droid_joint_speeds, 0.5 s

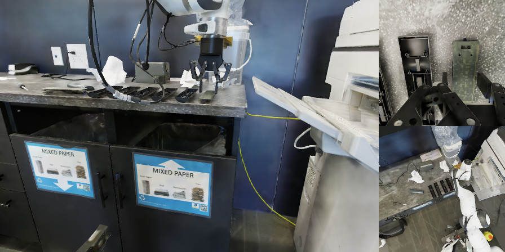R joints 9 65 -46 -54 43 103 155, 752 -179 25, -2 3 -100, -6 -100 -3, 51. Camera 26 -262 149, 92 19 -33, 20 -98 1

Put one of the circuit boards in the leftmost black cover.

[0.01, 0.02, -0.04, 0.01, 0.04, -0.01, -0.01, 0.42]
